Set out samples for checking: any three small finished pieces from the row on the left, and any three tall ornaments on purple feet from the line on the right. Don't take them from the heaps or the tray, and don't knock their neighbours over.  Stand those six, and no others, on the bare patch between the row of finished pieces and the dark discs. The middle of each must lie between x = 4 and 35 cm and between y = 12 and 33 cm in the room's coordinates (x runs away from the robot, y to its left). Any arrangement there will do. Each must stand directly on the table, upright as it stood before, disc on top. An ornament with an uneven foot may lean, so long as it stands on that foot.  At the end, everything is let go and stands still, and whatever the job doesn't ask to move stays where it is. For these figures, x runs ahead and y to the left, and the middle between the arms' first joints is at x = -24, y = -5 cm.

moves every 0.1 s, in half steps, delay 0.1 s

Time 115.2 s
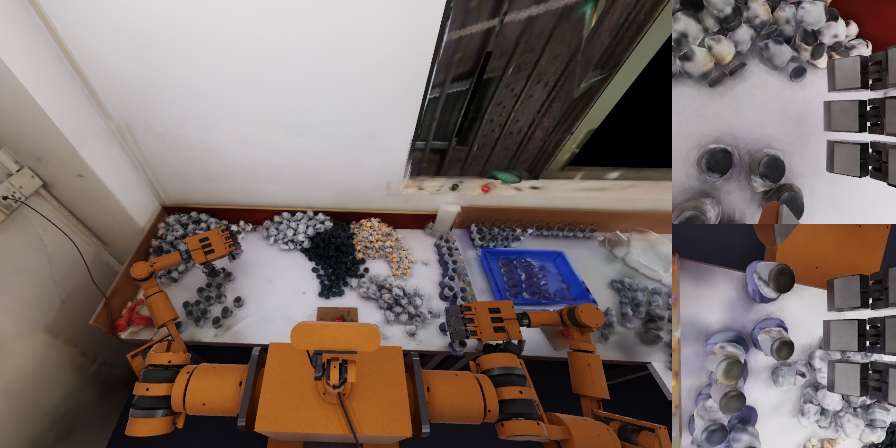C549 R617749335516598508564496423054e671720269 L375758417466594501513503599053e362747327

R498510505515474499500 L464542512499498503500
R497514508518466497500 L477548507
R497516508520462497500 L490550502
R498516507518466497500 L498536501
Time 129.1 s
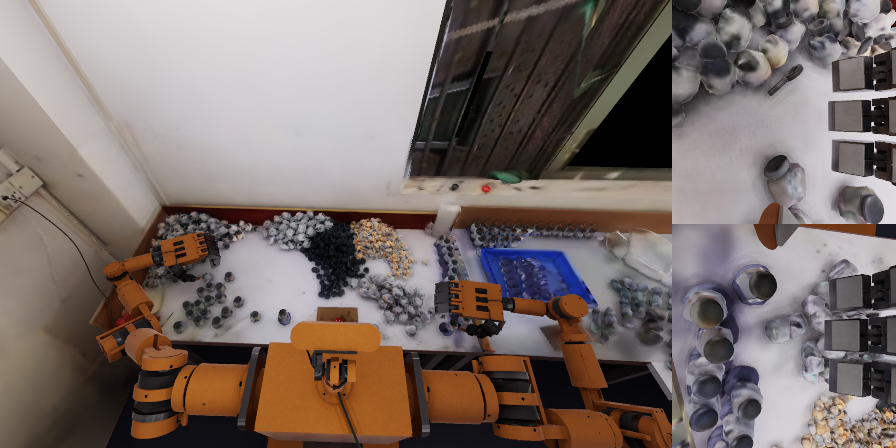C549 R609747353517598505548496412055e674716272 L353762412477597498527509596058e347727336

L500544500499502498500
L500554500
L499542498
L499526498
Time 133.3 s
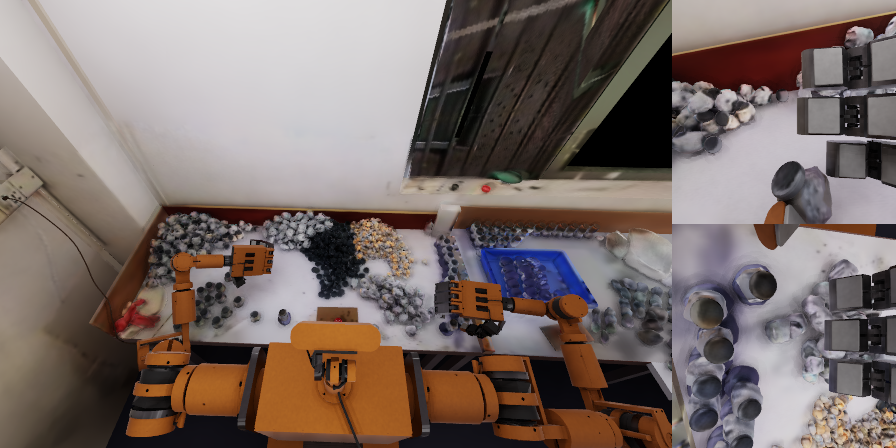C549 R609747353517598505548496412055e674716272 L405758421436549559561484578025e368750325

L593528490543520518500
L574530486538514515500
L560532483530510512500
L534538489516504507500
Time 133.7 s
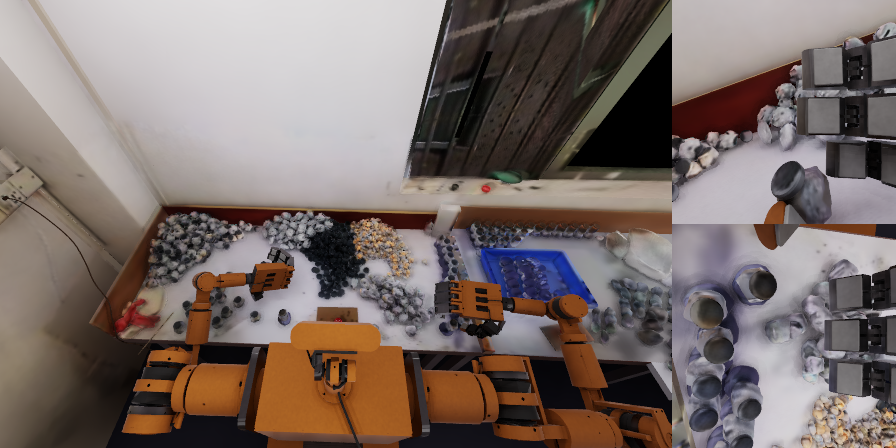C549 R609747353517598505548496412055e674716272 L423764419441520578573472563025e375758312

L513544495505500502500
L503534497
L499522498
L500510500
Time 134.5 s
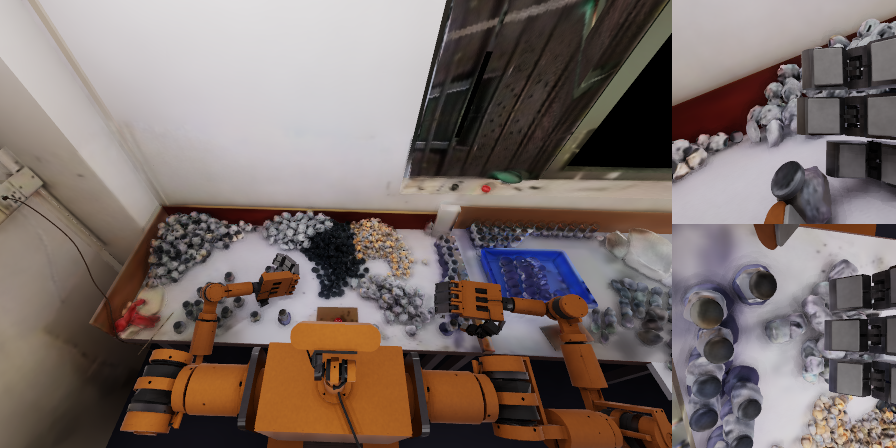C549 R609747353517598505548496412055e674716272 L426771418441515580574470560025e377761304

L503500501500500500510
L504500500500500500510
L503500503500500500512
L503500503500500500506
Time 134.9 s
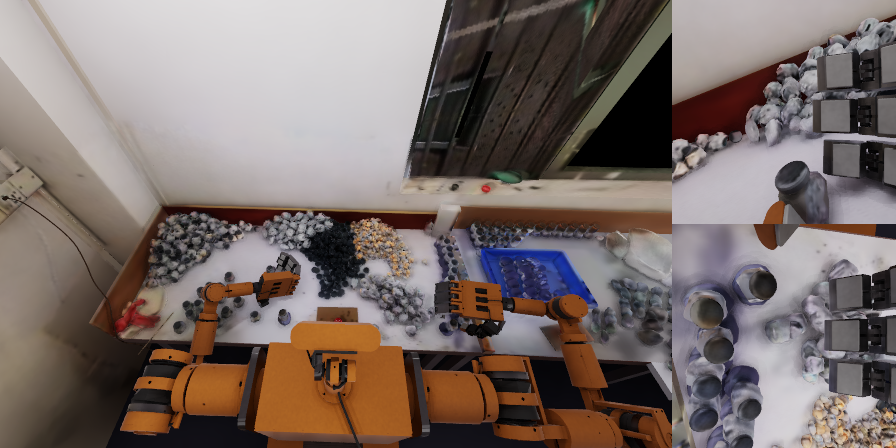C549 R609747353517598505548496412055e674716272 L427772418441515580574470560042e378761304

L503500503500500500506
L503500503
L503500501500500500505
L503500501500500500505
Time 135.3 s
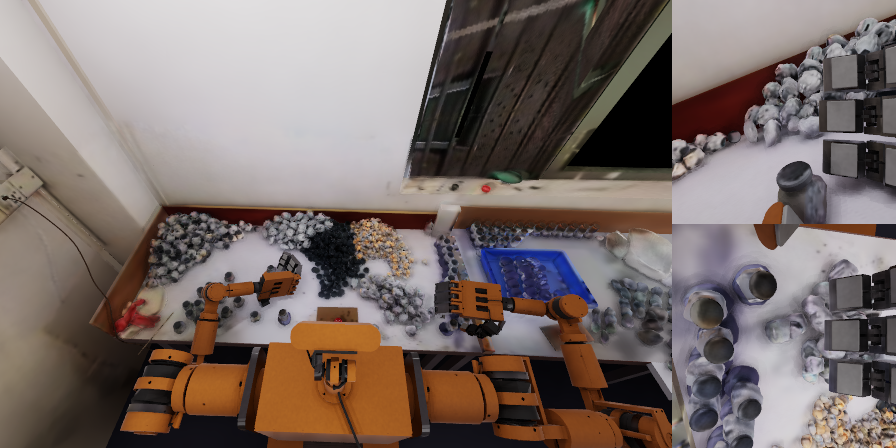C549 R609747353517598505548496412055e674716272 L427772419441515580574470560048e378761305

L503500503
hold
hold
hold
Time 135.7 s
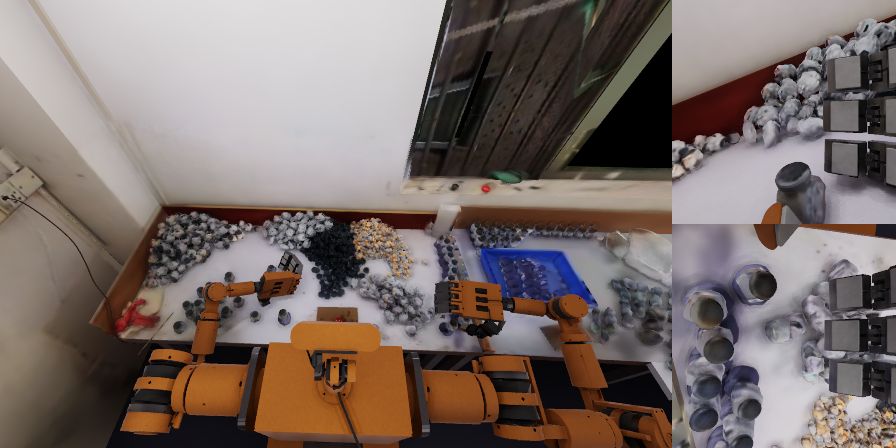C549 R609747353517598505548496412055e674716272 L428772419441515580574470560052e379761305

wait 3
R506508504 L499498496
R510516509 L497496493
R520534518 L498486490
R529548525498500501500 L499474487
R522554517 L500474489
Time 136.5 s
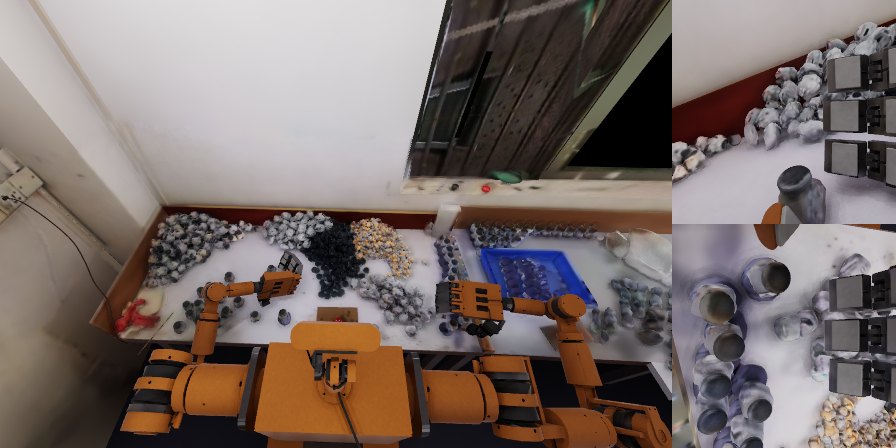C549 R612752355517598504548495412055e673720274 L428770418441515579574470560052e378761305

R508554510 L502480493
R501540502 L501480497
R500526500 L500478500
R498510501500500500489 L499466498498502501500
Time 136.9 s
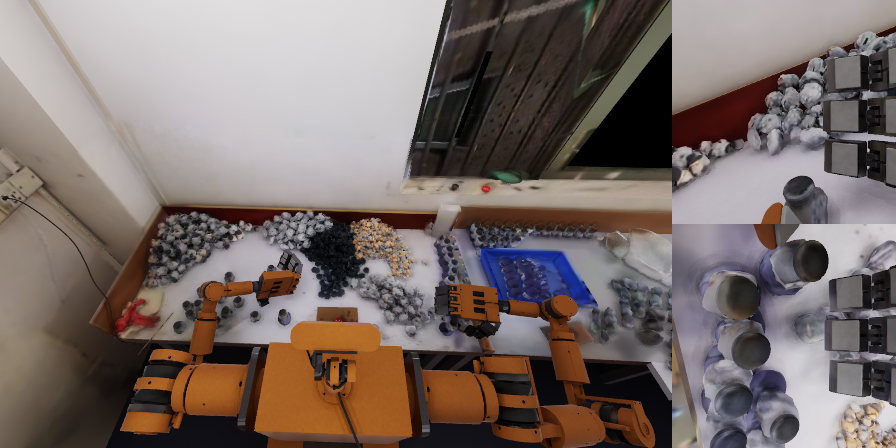C549 R614762357518598504548495412055e670725277 L428766416441515579574470560052e377761306

R497502503500500500489 L499454498497506499500
R497500503500500500492 L494462496494512496500
R497500503500500500488 L488480492489516494500
R499500503500500500495 L479490478482528486500
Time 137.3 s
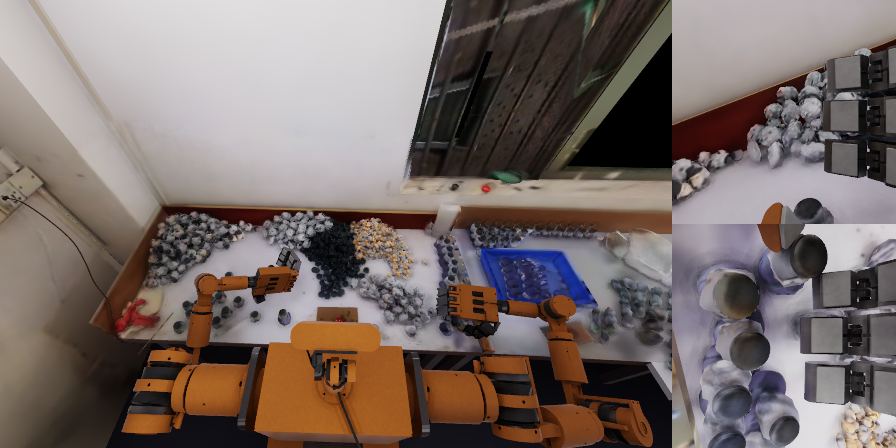C549 R614762357517598504548495413032e670726277 L427758415447519582577471557052e374758313

R498500501500500500491 L468494467476536482500
L458492452469538482500
R500498500500500500495 L454492441465536486500
L448490432460532490500
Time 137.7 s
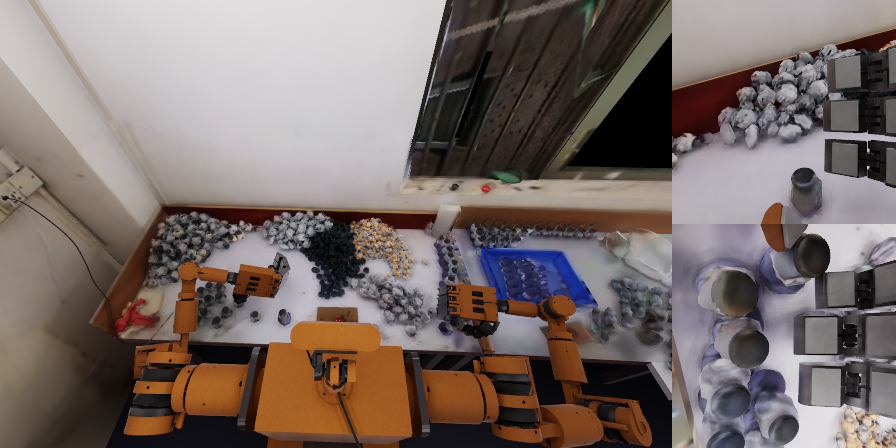C549 R614762358517598504548495412023e670726278 L420758407471541586586471543052e365751320

L447488428457528495500
R500488500 L447488428455524500500
R500478500 L447490430452522503500
R500458500 L451490435453520507500
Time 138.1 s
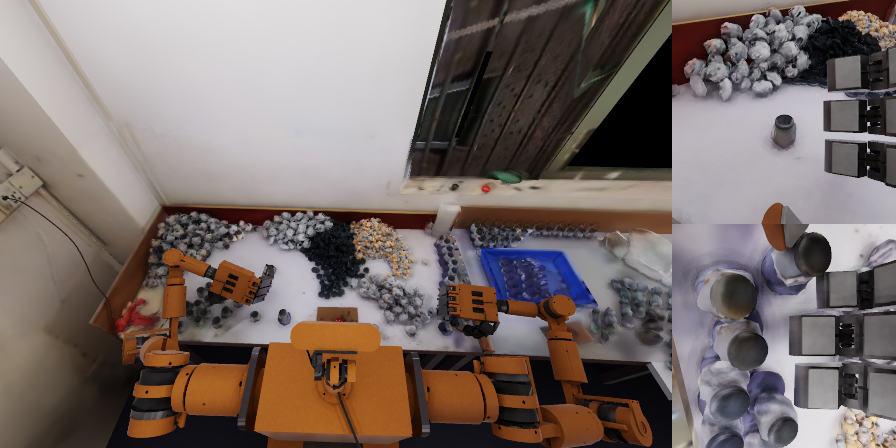C549 R614762357517598503548494413020e670726278 L409756392487569571592482534052e357742329

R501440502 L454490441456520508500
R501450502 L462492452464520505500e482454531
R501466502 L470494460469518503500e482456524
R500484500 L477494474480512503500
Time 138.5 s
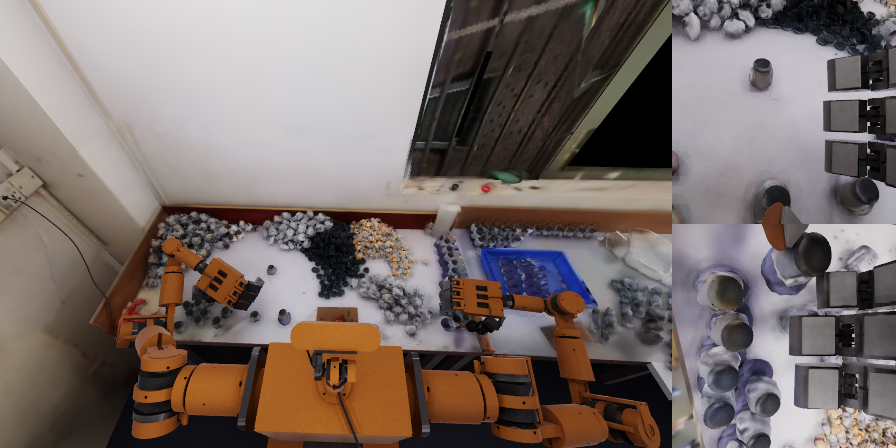C549 R614752357517598503548494413020e672723278 L400755380492587549597496524052e355733336

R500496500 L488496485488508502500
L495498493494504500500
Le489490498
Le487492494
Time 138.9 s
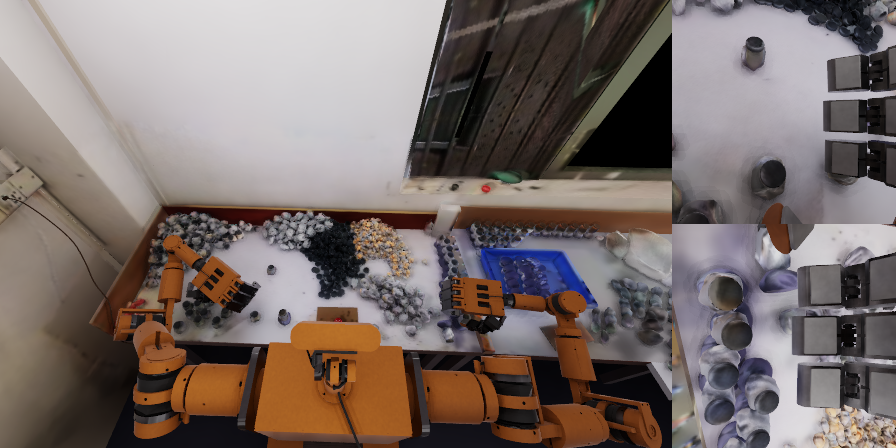C549 R614751358517598503548494413020e672722278 L397755377493591542598499519052e354730338

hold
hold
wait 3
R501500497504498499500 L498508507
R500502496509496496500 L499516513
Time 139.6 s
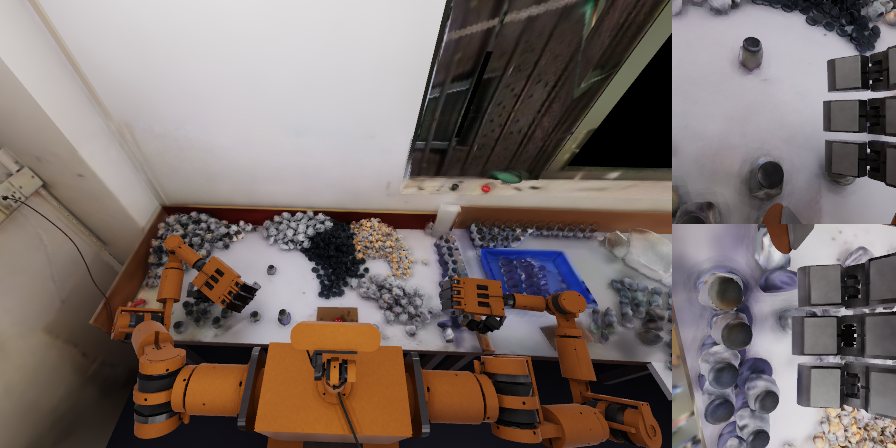C549 R614751358518598504548495413020e672722278 L397755378493591542598499519052e353729338

R498506488519490495509 L499536524503500501500
R497510482529486491509 L498552533e504482516
R499514475537480486511 L498556522e497482510
R499516470543478483509 L497554510
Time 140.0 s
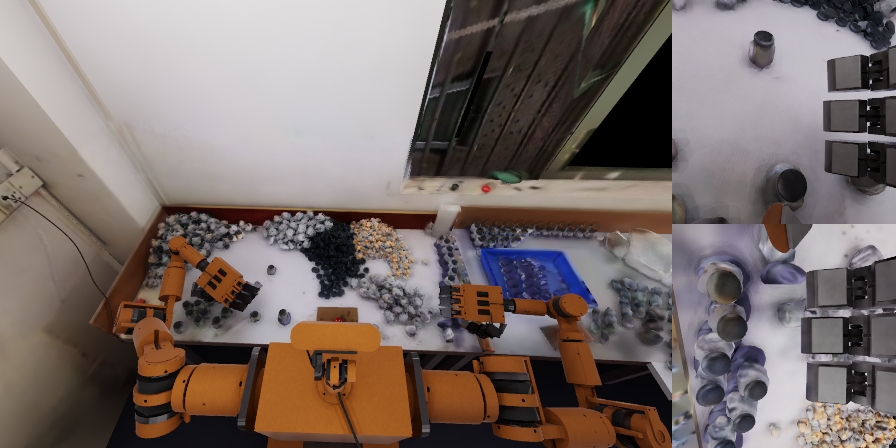C549 R613752356522595523555508417032e673718273 L397763383493590543598498519052e354727340

R498516467545476483511 L497538503
R499516468545476483509 L498526501
R498518467542476482511 L502512499500500500493
R497520465542476482509 L504504499500500500493e488490496
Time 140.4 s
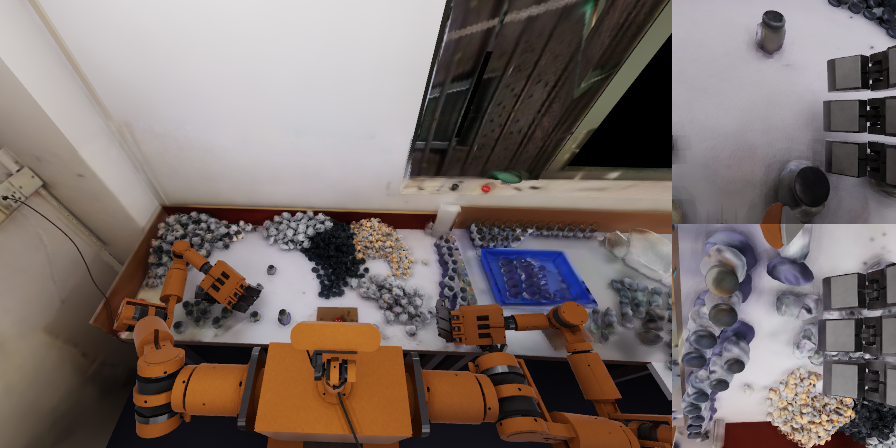C549 R613754351526577558570526434050e675708263 L396770384493590543598499519047e354726341

R496532461546478486506 L504500500500500500492e486488497
R497540458550478489500 L506498500500500500488
R497544454547480493500 L503498501500500500496
R496544456545482495500 L502500499500500500492
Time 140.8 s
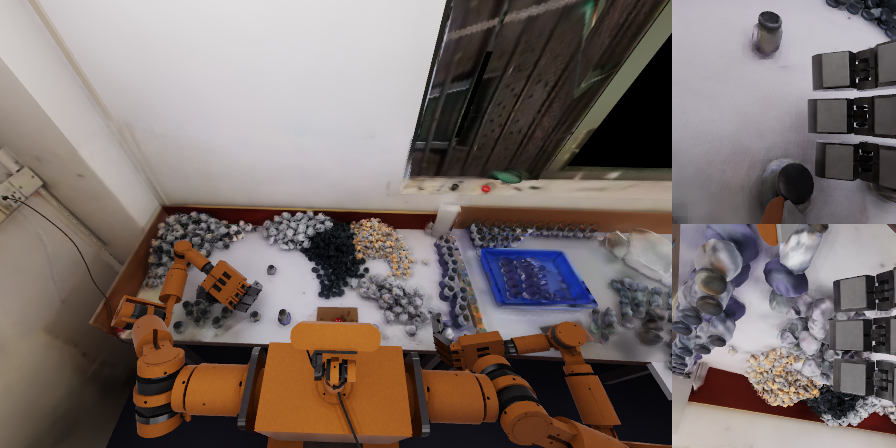C549 R613760343521549585582538458059e668713250 L398770384493590543598498519029e353725341

R497540465537486496505 L500500500500500500496
R497536471527490498505 L500498500500500500495e489488498
R499532485515494499500 Le487486499
R500530496e497504499
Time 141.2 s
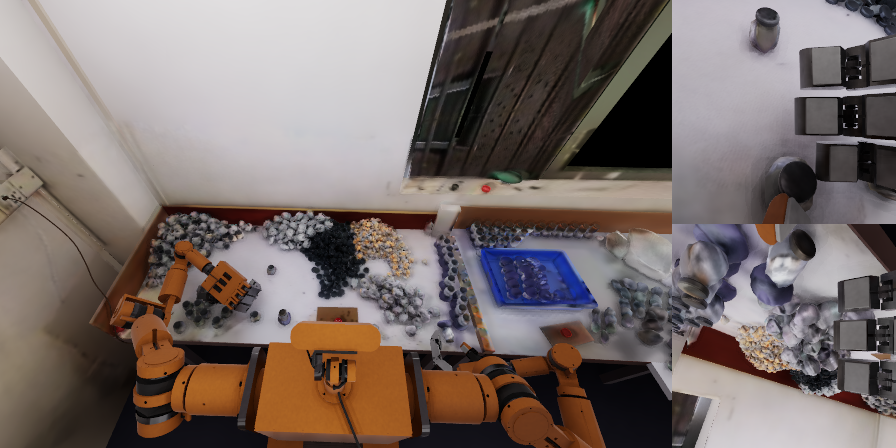C549 R612768337513525596587544476063e657721239 L398770383493590542598499519020e352724340

R500516500e505496502 L500490500
R500504500 L499482498
L500462500
L500446500
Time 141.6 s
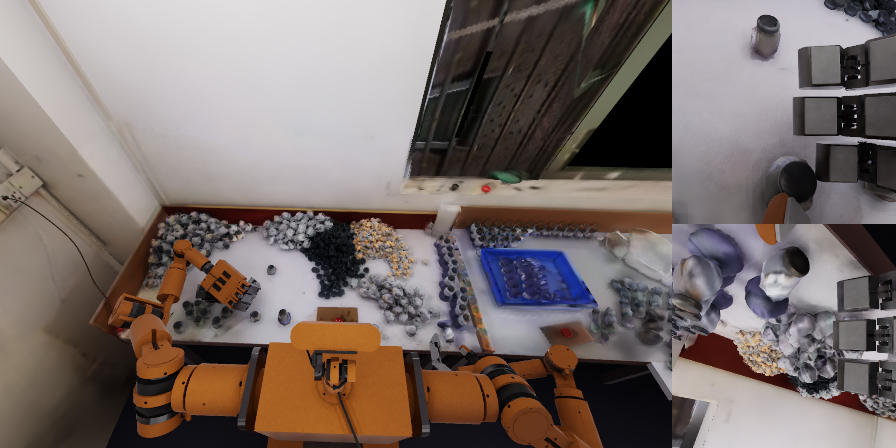C549 R612771337513525596587544477063e657722239 L398767383493590542598499519020e351723340

L501456502
L502472499e483476500
L502486499e484482498
L500494500
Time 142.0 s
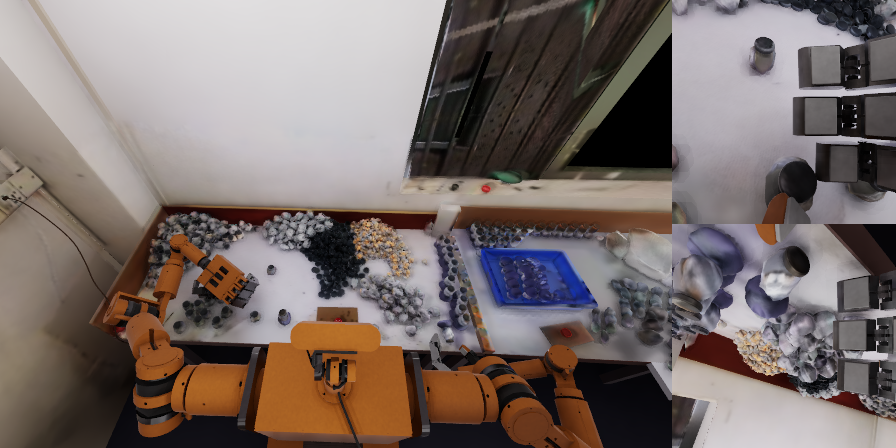C549 R612771337513525596587544477063e657722239 L398760384493590543598499519020e350720341

hold
hold
hold
hold
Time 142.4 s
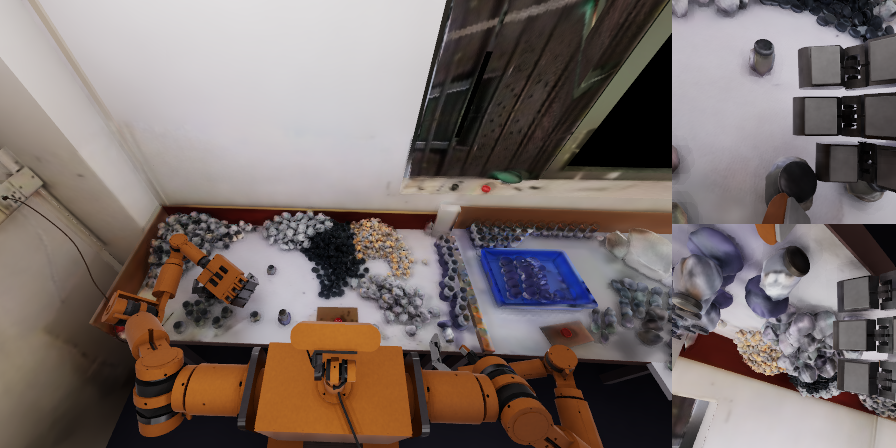C549 R612771337513525596587544477063e657722239 L398759384493590543598499519020e349720341

hold
hold
hold
R501502515 L508496505500496500500
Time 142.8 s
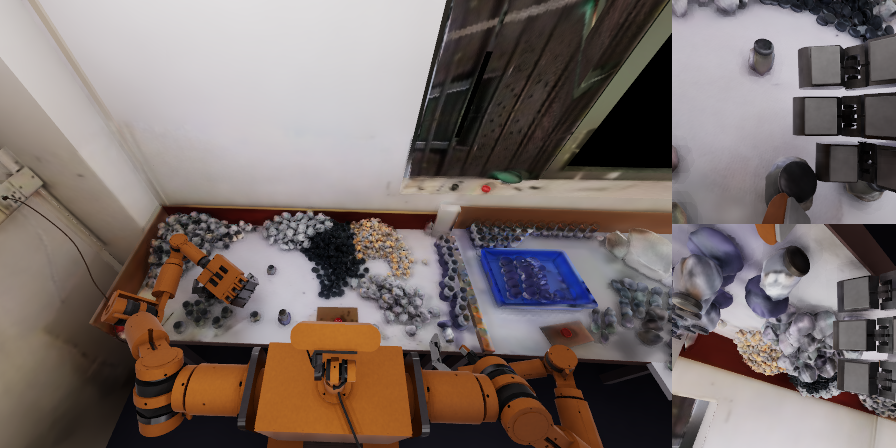C549 R612771337513525596587544477063e657722239 L398759384493590542598499519020e349719341

R500504528 L520494512498494501500
R503506542 L545494523497492499500
R503508548501498497500 L566494532499490498500
R502504540 L577518522500498500500
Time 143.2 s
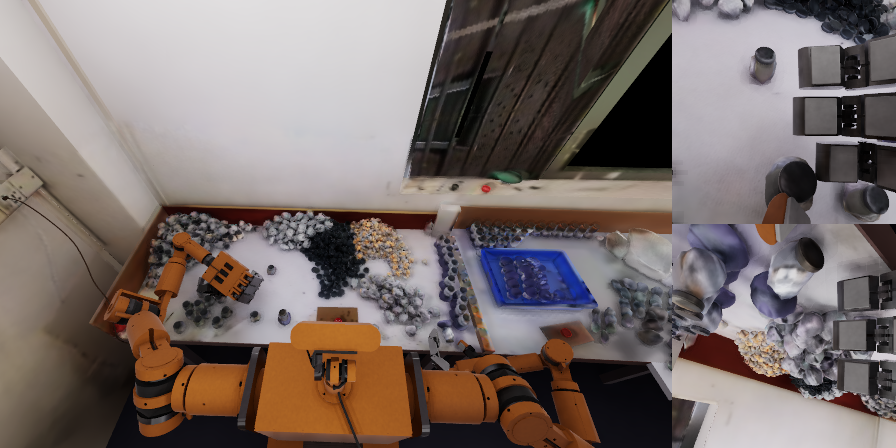C549 R612772343512525596587544478063e659724244 L404758387491591541597499524020e351720342

R502502527 L581542510500508500500
R501502513500500500490 L554552501500510500500
R498500505500500500490 L526556496500506500500
R496500501500500500492 L507542497
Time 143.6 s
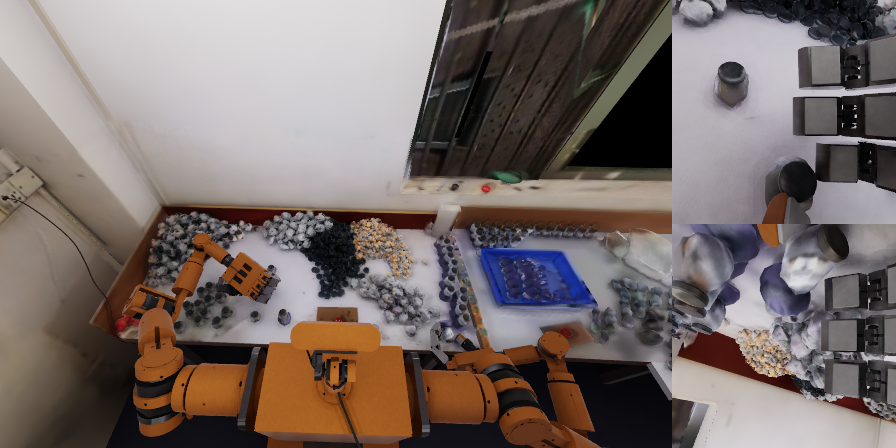C549 R612772348512524596587543478052e660726249 L417766390493590542598498520020e359723346

R496500501500500500488 L501528497
R498500501500502500493 L499512498500500500509
R500500500500500500488 L497504499500500500509
R500500500500500500496 L496502500500500500512
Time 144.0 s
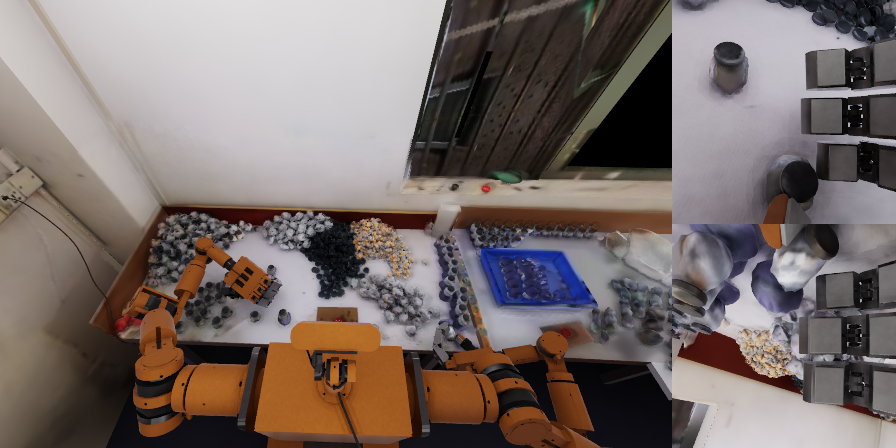C549 R612772348512524596587543478031e660726249 L417771389493591542598499520027e360725346

R500500500500500500492 L496500501500500500513
L498500501500500500518
R500500500 L497500499500500500516
R500484500 L497490499
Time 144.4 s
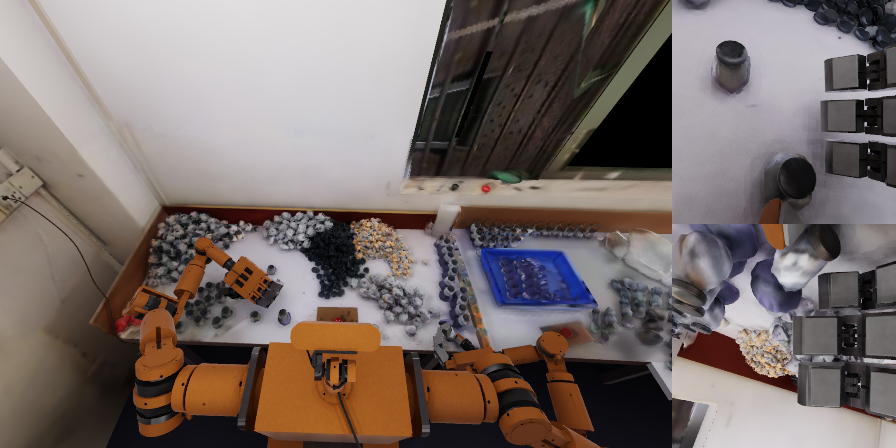C549 R612772348512524596587543478024e661726249 L417771389493591542598499520053e360725346

R499470498 L500478500
R499446498 L495462498
R500430496 L490448497
R501440497 L468450489
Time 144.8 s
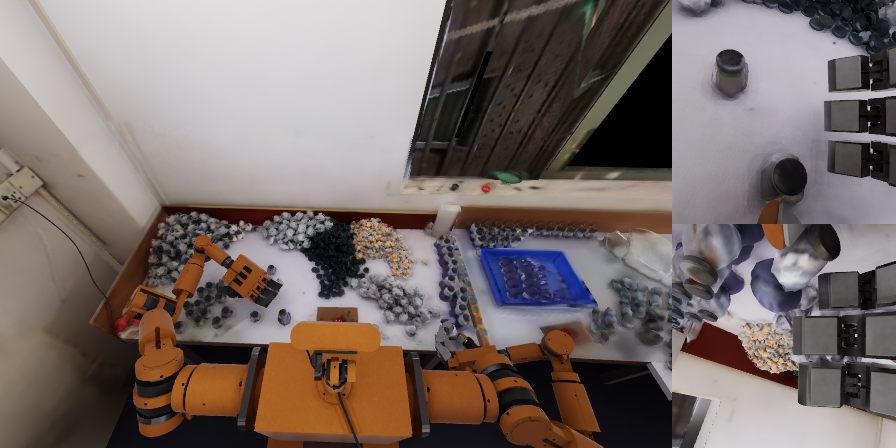C549 R612765348512525596587543478024e662723249 L416766388493591541598499520054e358724345

R499458498e513472495 L446460478
R499480498e507482497 L418466465
R499494498 L402468458
L410474462
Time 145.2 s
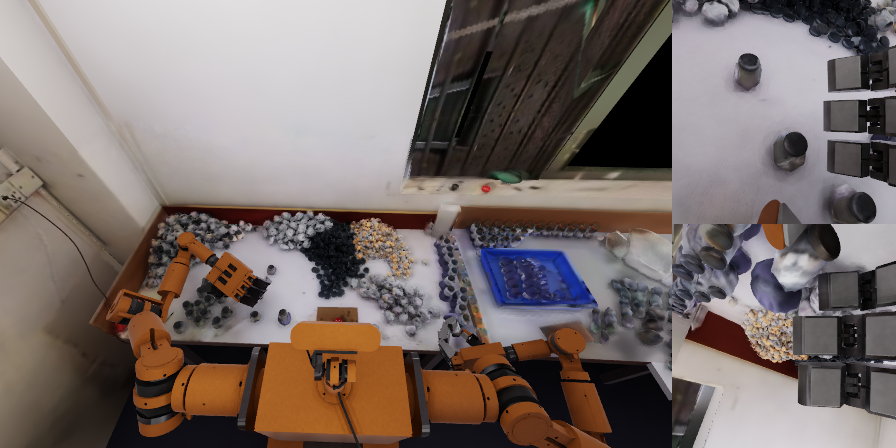C549 R612757347512524596587543478024e664718248 L404757384493590542598498520053e350720341

L426478469
L451484478
L469490486
L484496493
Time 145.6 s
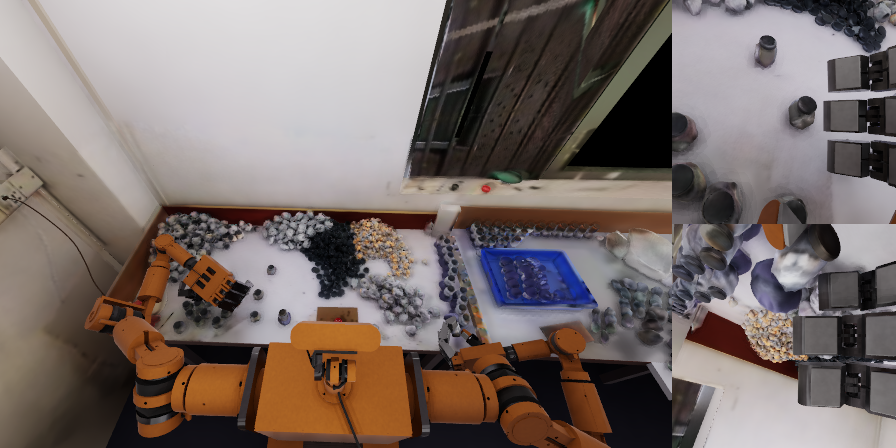C549 R612757347512524596587543478024e664718248 L390753378492591542598499520053e342717335

L495500498
hold
hold
R494496500497500503500
R487494499492502507500
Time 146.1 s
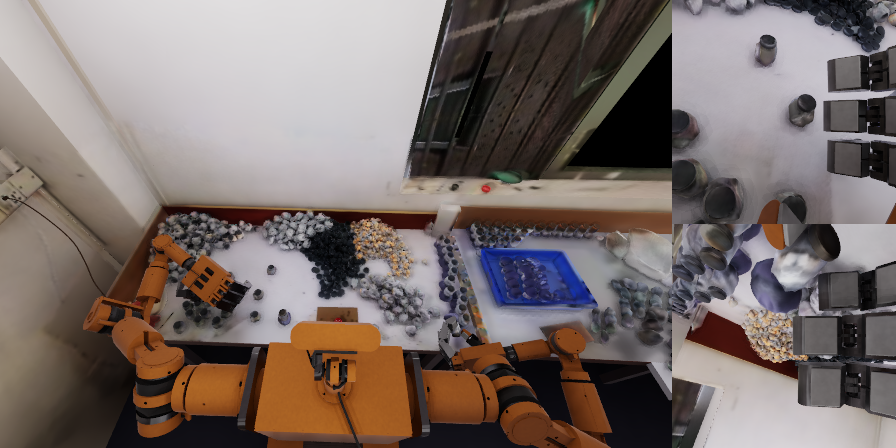C549 R612757347512525596587543478024e664718248 L389752377493591542598499520053e341717335

R473484497484502515500
R460478496476502522500
R444468498468504529500
R432462501463506531500
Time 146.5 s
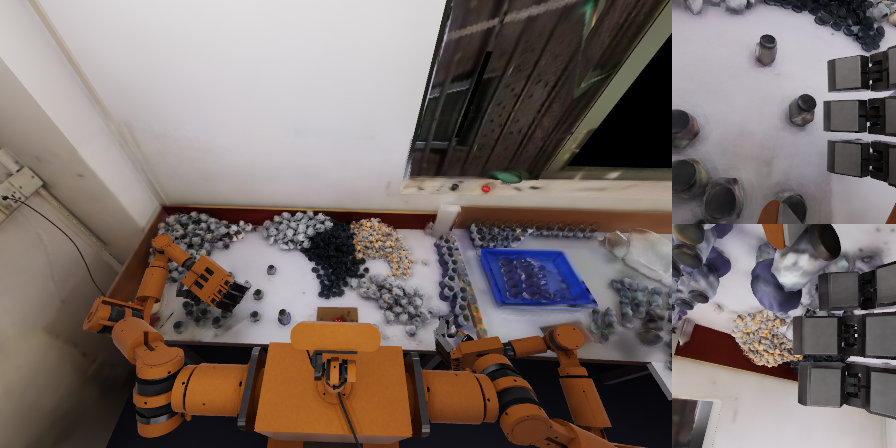C549 R605754346510540591581550469024e666718252 L389752377493591542598499520053e341717335

R422458509462508534500
R416460515460508535500
R409460525459506533500
R403458531458506531500
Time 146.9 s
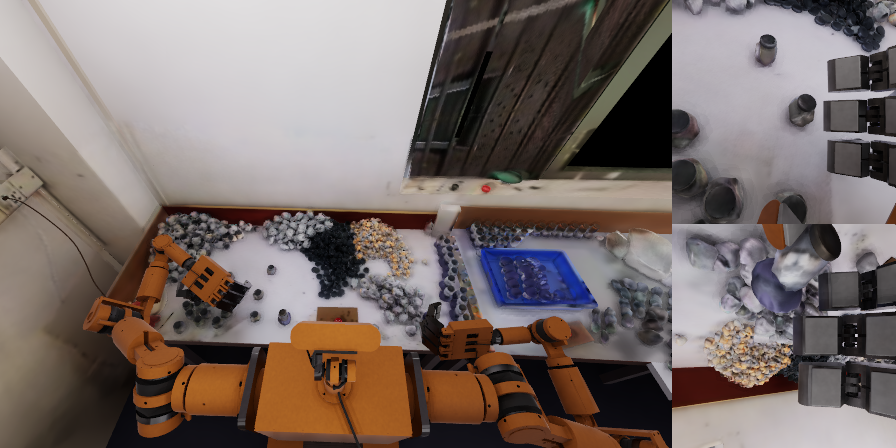C549 R588747348501567574566555449024e667722260 L389752377493591542598499520053e341717335

R397460538459504527500
R392462542461500526500
R389466545465500520500
R387470546468498517500
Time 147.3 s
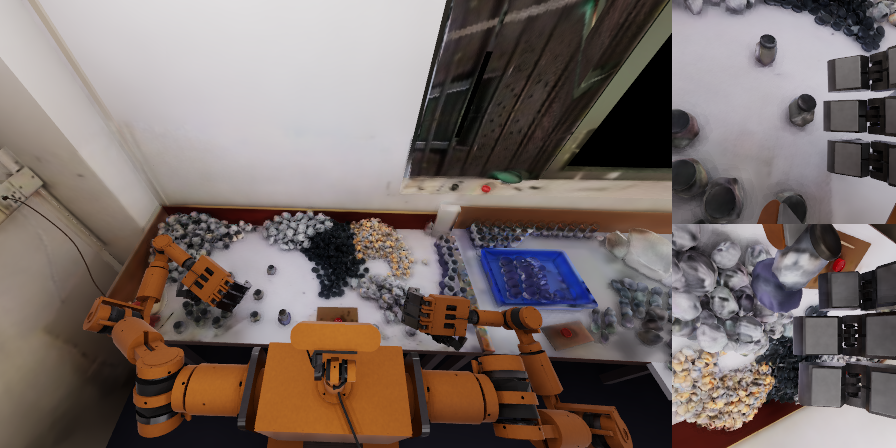C549 R567739355488586549554547431024e661737276 L389752377493591542598499520053e341717335

R389476545470498512500
R386480544473498508500
R386486544477500507500
R385490542478500504500
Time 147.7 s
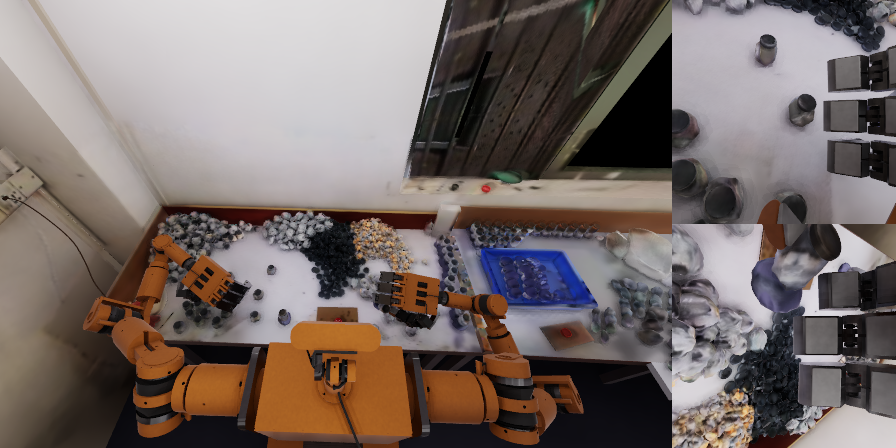C549 R543735363480594528552535422024e649748296 L389752377493591542598499520053e341717335

R385496540478500504500
R385500540480500503500
R384508538481500501500
R383512536480500499500
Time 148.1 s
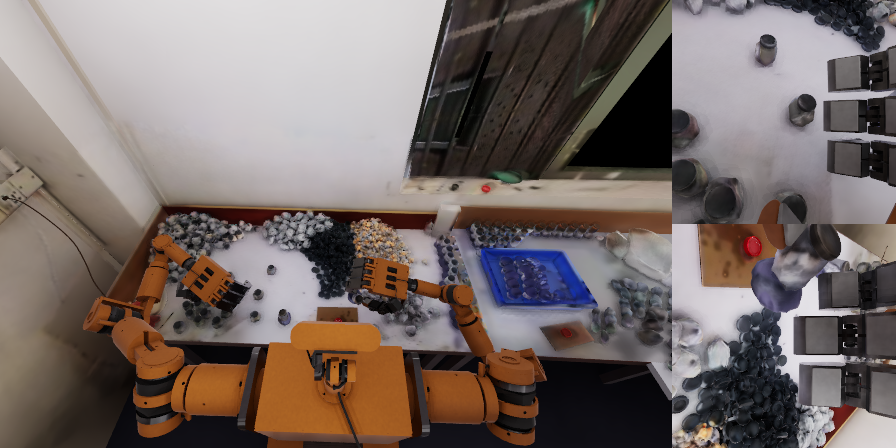C549 R520735371477597512551523417024e634752312 L389752377493591542598499520053e341717335

R384520534480500499500
R384524532480500499500
R385528529479500495500e422488560
R386532527479500495500e421482556
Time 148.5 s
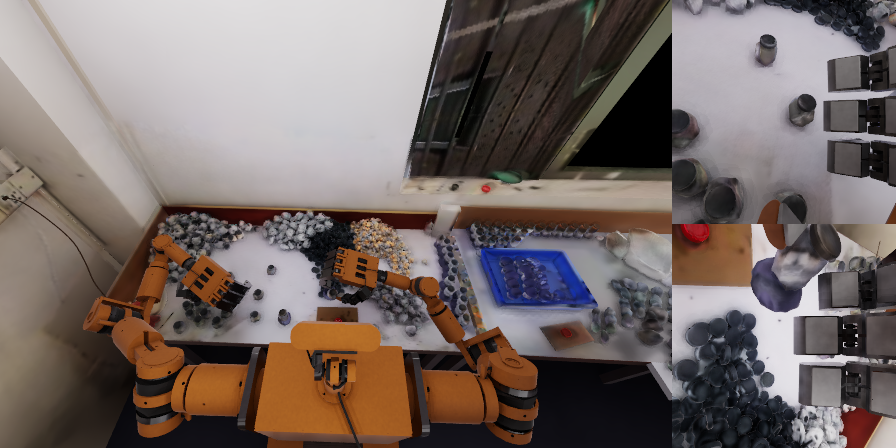C549 R496740378478598497551509415024e617752325 L389752377493591542598499520053e341717335

R388538526480502493500
R388542522478502493500
R389544519477502492500
R390546515475502490500
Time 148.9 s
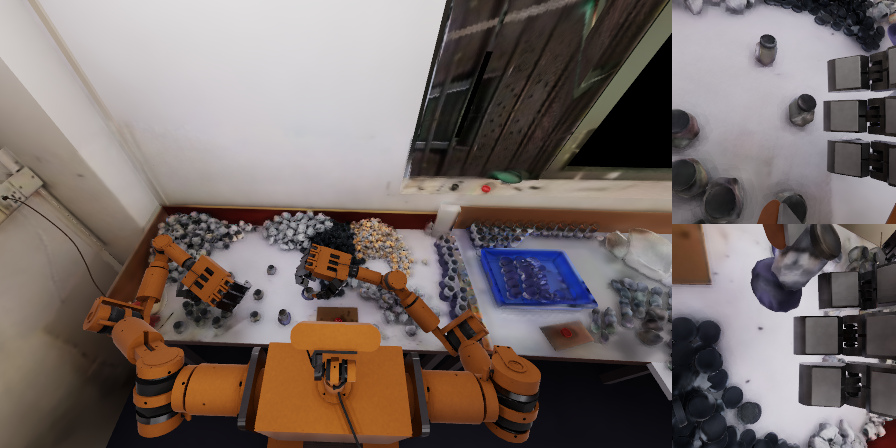C549 R473748384483597481550492414024e600749334 L389752377493591542598499520053e341717335

R402546512479502489500
R413546508481502490500
R446548504489502494500
R474548499494502496500
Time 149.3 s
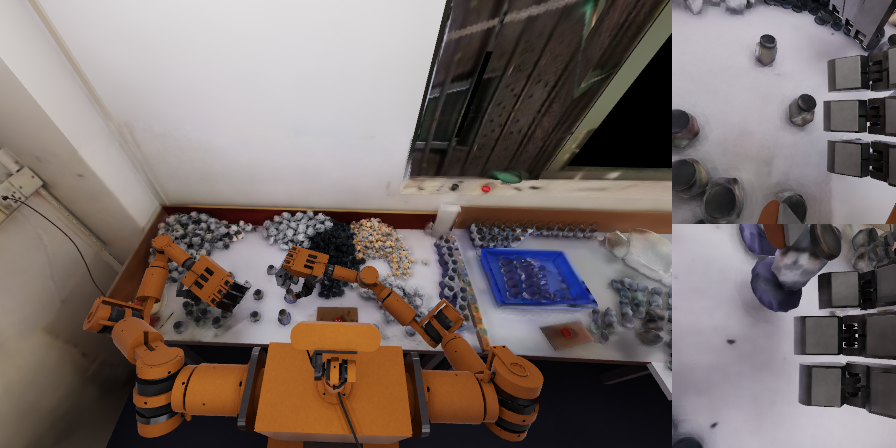C549 R454759386489594468547476415024e583744338 L389752377493591542598499520053e341717335

R490534495
R497522497
R500510500
hold
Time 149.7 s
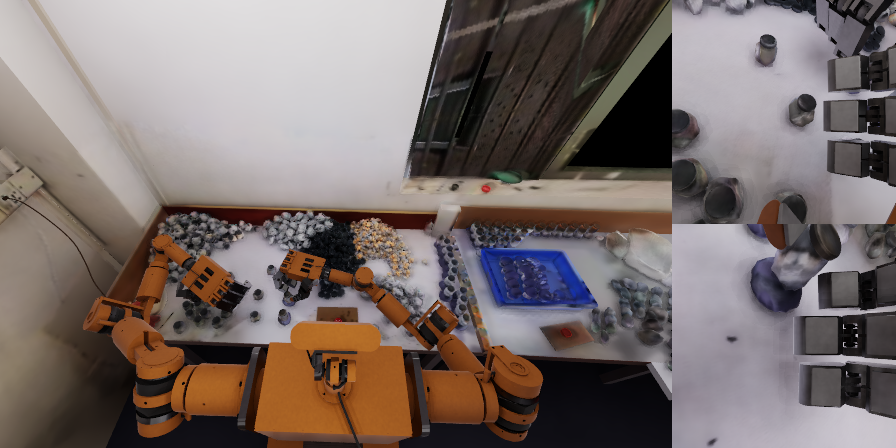C549 R452765387491594466546474415024e579744337 L389752377493591542598499520053e341717335

hold
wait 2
R498500501500500500512
R496500501500500500512
R497500503500500500512
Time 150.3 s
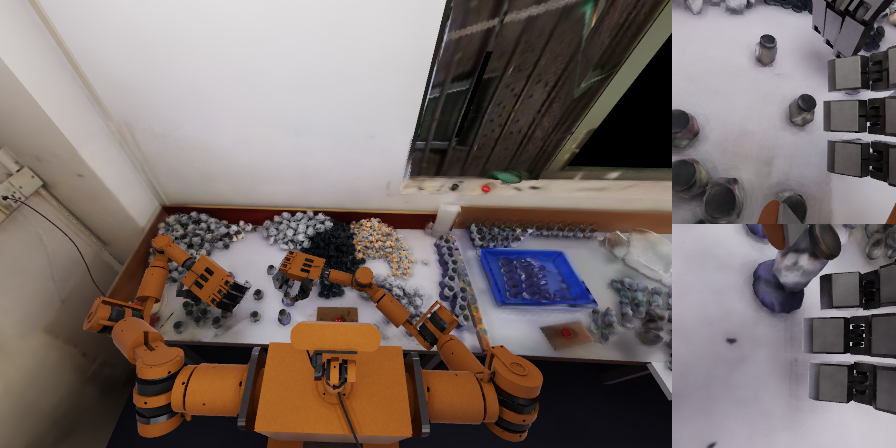C549 R452765386490593466546474415034e578744337 L389752377493591542598499520053e341717335

R497500503500500500510
R496500501500500500511
R497500499500500500507
hold
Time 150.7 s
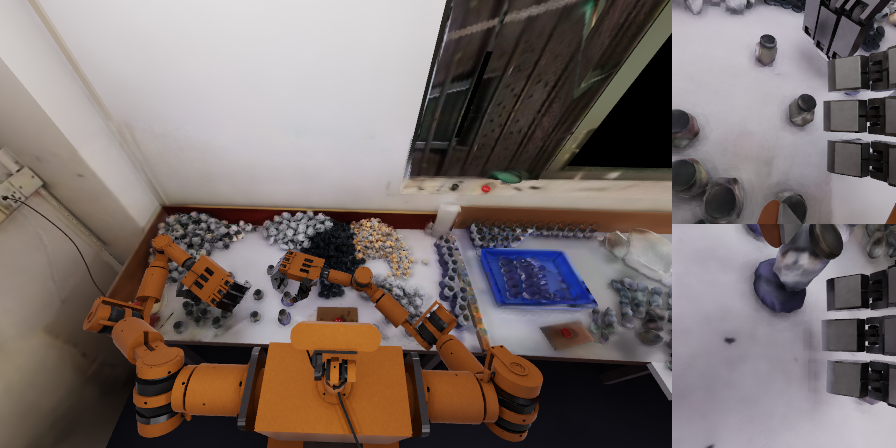C549 R451766387491593466546473415052e577743337 L389752377493591542598499520053e341717335

hold
hold
hold
R504500499500500500507
R507500495500500500507
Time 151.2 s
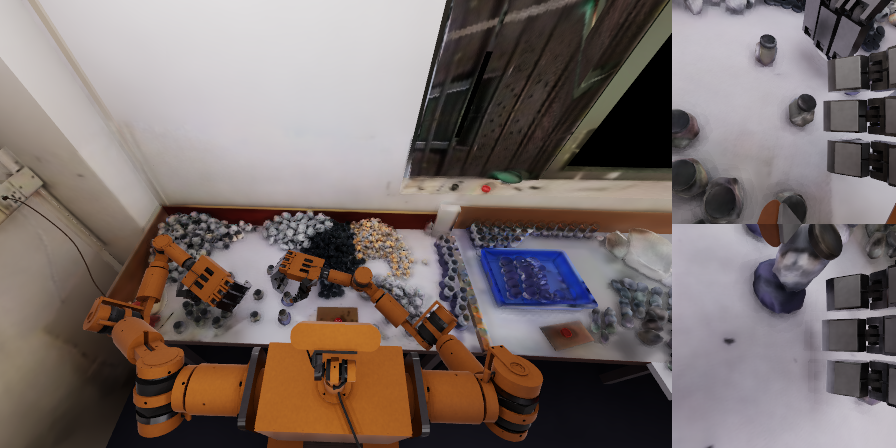C549 R451766386491593466546473415054e577743337 L389752377493591542598499520053e341717335

R505486496
R504474499
R504470499
R504468500
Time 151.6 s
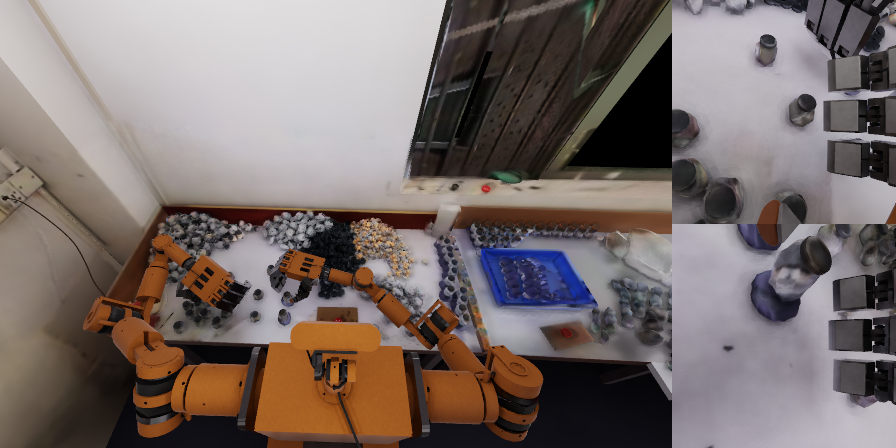C549 R452762385490593465547473416058e580743338 L389752377493591542598499520053e341717335

R503472501
R501472502
R509464501503498501500
R515454499
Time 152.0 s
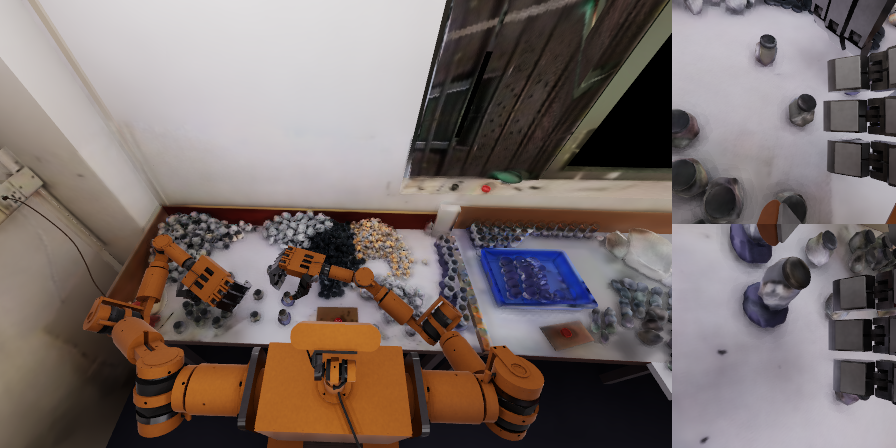C549 R453755385490593465547473416058e583742340 L389752377493591542598499520053e341717335

R545468493504498505500e535516491
R573484489505496509500e553536471
R604494479505492509500
R624498476507490508500
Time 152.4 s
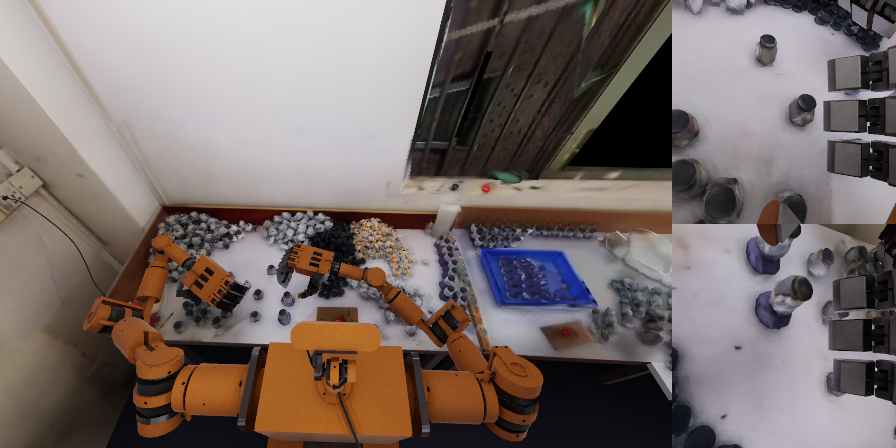C549 R464749383487594469550479416058e592745339 L389752377493591542598499520053e341717335

R632498475510488505500
R634498476511488502500
R634496476513488499500
R633498477512486498500
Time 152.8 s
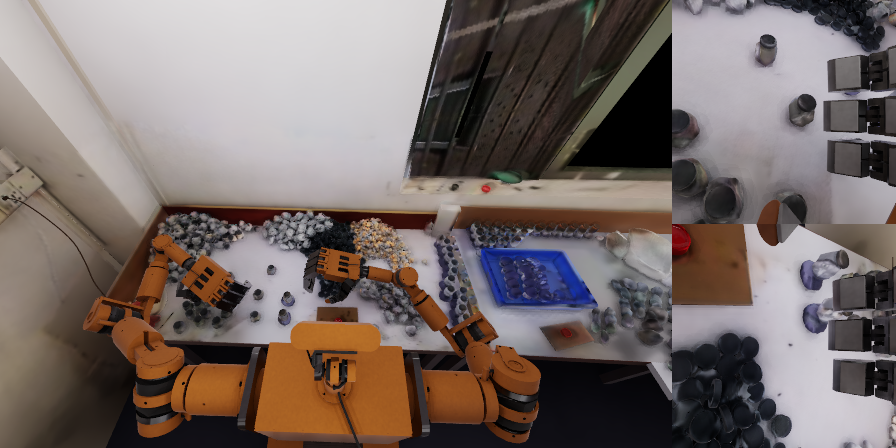C549 R491749378487596475558487420058e611749332 L389752377493591542598499520053e341717335

R633498477514486497500
R633496477516486496500
R633498479517486494500
R633498479517484494500
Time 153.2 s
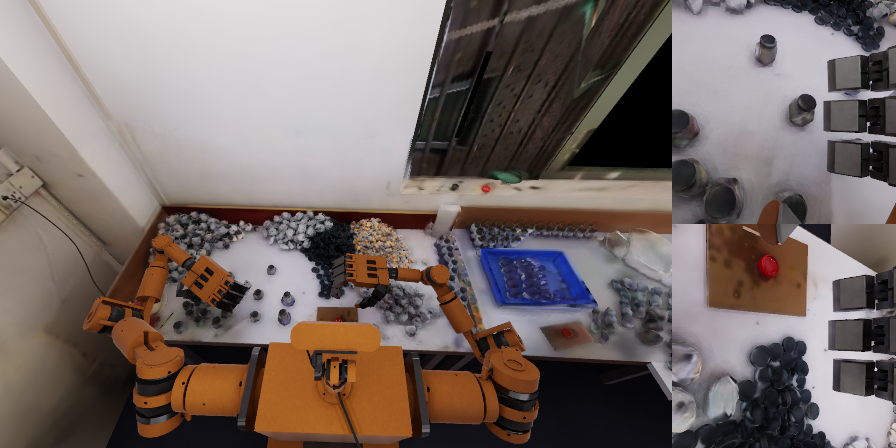C549 R518748374492598485566494425058e628747327 L389752377493591542598499520053e341717335

R633498479517484494500
R633498479518486491500
R634498480518486491500
R633498479519486493500
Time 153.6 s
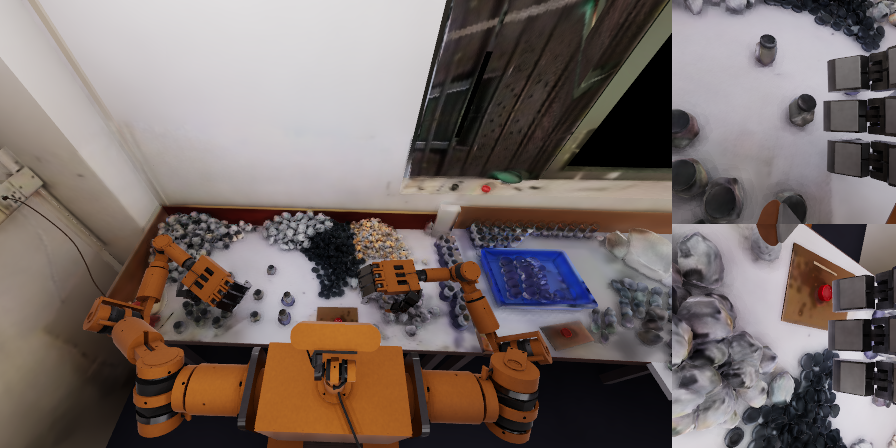C549 R545748369499600497574499433058e643742322 L389752377493591542598499520053e341717335

R633498479519486493500
R633500479521488492500
R633500479521488492500
R633498479521488492500
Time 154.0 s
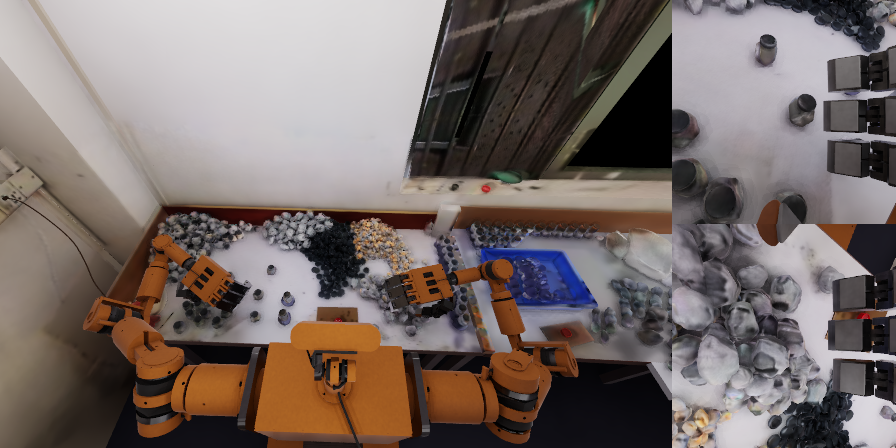C549 R573748364504599512580504440058e654736315 L389752377493591542598499520053e341717335

R633498479521490492500
R633498477522490491500
R631498477522490491500
R631496477522492491500
